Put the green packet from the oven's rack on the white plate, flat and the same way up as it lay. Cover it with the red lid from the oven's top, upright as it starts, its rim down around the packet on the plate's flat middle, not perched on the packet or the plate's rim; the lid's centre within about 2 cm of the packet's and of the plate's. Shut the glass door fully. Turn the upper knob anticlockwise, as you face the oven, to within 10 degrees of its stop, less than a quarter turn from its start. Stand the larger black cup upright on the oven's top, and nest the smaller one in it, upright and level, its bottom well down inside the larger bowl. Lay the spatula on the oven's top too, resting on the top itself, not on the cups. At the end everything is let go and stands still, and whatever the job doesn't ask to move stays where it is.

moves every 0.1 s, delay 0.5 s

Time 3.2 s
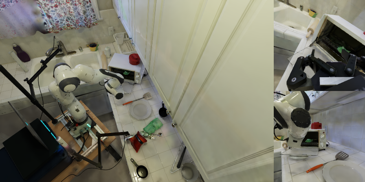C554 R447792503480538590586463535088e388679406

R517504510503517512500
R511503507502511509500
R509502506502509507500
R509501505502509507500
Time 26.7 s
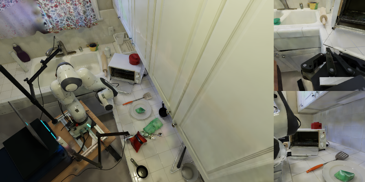C554 R423817484477545586597501525000e391680408

R507506514
R507505513
R508506512
R506506509
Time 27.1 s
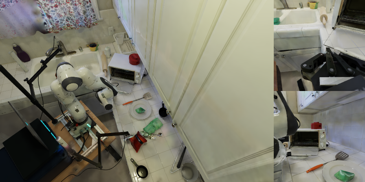C554 R422818485477546586597501525000e391680408

R505506505
R503505501
R501503499
R500501498
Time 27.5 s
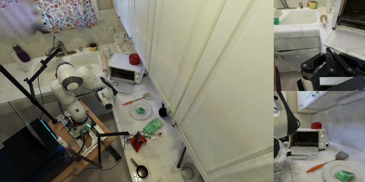C554 R422818487477546586597501525000e391680409

R500499498
R500498498
R500497498
R499497498
